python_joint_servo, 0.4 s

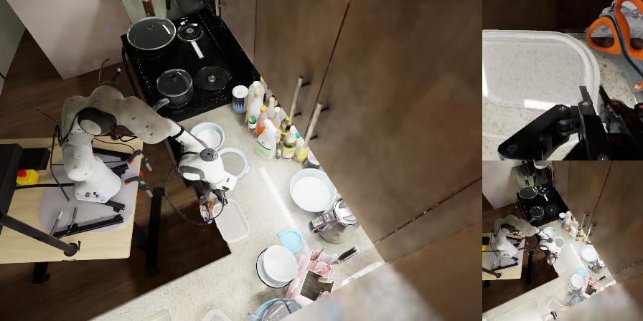R joints 16 24 -29 -124 1 154 -31, 581 -167 61, 9 -23 -97, -35 90 -24, 13. Camera 629 -678 1432, 3 47 -88, 100 -7 0
arm.servo_j([0.282, 0.425, -0.511, -2.161, 0.023, 2.682, -0.543])
arm.gripper.move(0.013)

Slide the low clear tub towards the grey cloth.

arm.servo_j([0.233, 0.406, -0.502, -2.210, 0.025, 2.729, -0.623])
arm.gripper.move(0.000)
